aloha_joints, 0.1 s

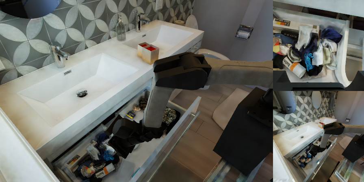R joints 50 177 95 28 16 22, 340 351 -159, 58 25 -77, 39 -92 -1, 45. Camera -7 565 535, 58 -50 -64, -65 -76 0
[0.868, 3.089, 1.658, 0.493, 0.281, 0.377, 0.61]

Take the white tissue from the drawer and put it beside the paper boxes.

[0.866, 3.098, 1.654, 0.482, 0.281, 0.378, 0.61]
